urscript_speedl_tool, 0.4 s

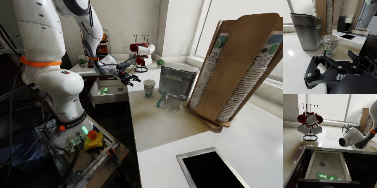R -30 319 634, 80 19 -57, -57 -4 -82, 89. Camera 412, 0 55 84, 100 -1 0

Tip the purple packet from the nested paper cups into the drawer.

speedl(in_tool([0.000, -0.004, -0.001, 0.01, 0.00, -0.01]), a=5)
rq_move(1)
